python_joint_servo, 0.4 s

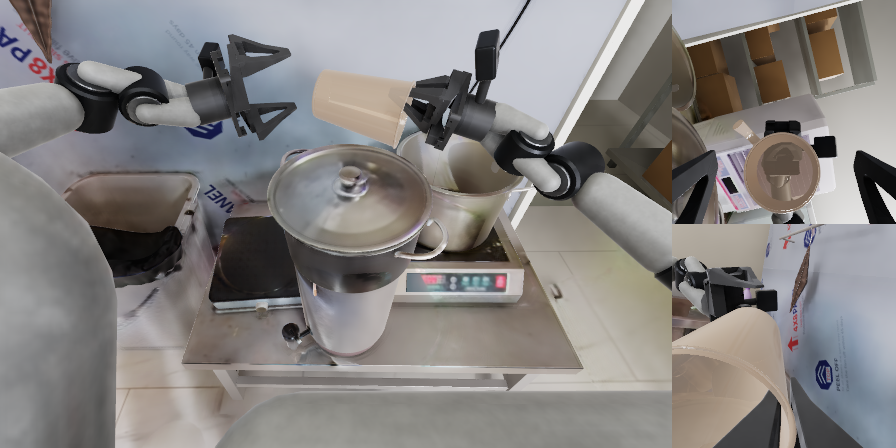R joints -16 50 -18 -122 47 -6 -39, 537 -33 622, 32 93 17, 91 -35 21, 6. L joints -56 62 -51 -88 134 46 -38, 556 131 628, 37 -92 8, -24 -1 97, 87. Torso joints 504. Base. Camera 65 59 832, 70 0 -71, 0 -100 0
right.servo_j([-0.281, 0.864, -0.309, -2.122, 0.822, -0.110, -0.673])
right.gripper.move(0.006)
left.servo_j([-0.970, 1.087, -0.893, -1.536, 2.343, 0.811, -0.660])
left.gripper.move(0.087)
torso.move(0.504)
base.move(0.000, 0.000, 0.000)

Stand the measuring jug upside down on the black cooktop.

right.servo_j([-0.280, 0.850, -0.314, -2.122, 0.815, -0.110, -0.673])
right.gripper.move(0.000)
left.servo_j([-0.954, 1.087, -0.880, -1.548, 2.343, 0.809, -0.660])
left.gripper.move(0.088)
